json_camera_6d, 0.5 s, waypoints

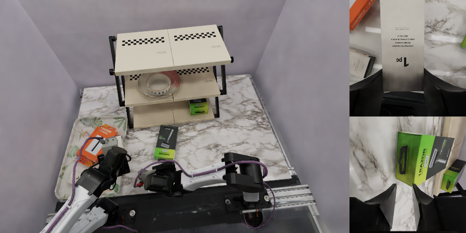R -32 229 930, -28 -24 93, -4 -96 -27, 24. L -249 217 861, -15 -14 98, 97 -22 12, 56. Camera 962, -2 -55 -83
{"right": {"position": [-0.032, 0.229, 0.930], "rotation": [-0.958, 0.110, -0.265, -0.037, -0.963, -0.266], "gripper": 0.024}, "left": {"position": [-0.249, 0.217, 0.861], "rotation": [-0.202, -0.965, -0.165, 0.967, -0.223, 0.120], "gripper": 0.056}}

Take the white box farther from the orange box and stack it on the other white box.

{"right": {"position": [-0.062, 0.245, 0.937], "rotation": [-0.999, 0.005, -0.048, 0.023, -0.825, -0.565], "gripper": 0.024}, "left": {"position": [-0.298, 0.222, 0.844], "rotation": [-0.507, -0.813, -0.286, 0.722, -0.582, 0.374], "gripper": 0.045}}
